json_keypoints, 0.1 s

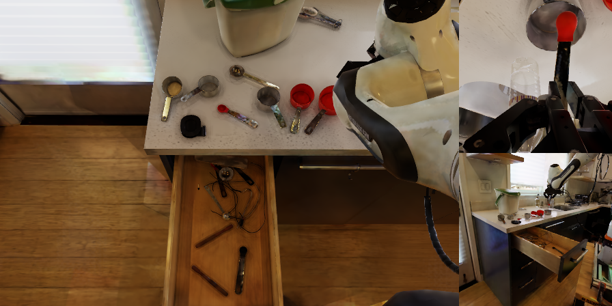R 590 -370 154, 25 -49 -83, 89 46 -1, 16. Camera 224 104 691, 44 -11 -89, -24 -97 0
{"arm": {"points": [560.3, -310.5, 254.5, 574.2, -378.0, 154.6, 606.2, -361.2, 154.2]}}

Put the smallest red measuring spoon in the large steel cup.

{"arm": {"points": [576.0, -337.4, 220.6, 599.5, -404.6, 123.5, 617.3, -395.4, 123.5]}}
